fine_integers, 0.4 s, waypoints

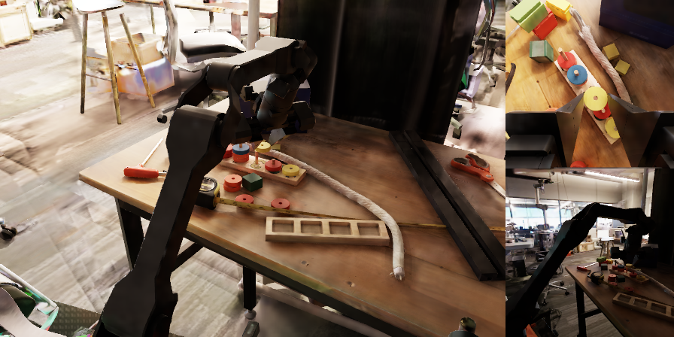R 511 59 67, 28 37 -88, 79 -61 0, 33. Camera -299 -334 519, 77 40 -50, 46 -89 0
51139,5883,6674,-25630,-12600,-6357,3293

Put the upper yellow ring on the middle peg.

51155,6703,6495,-25599,-12587,-6348,2603
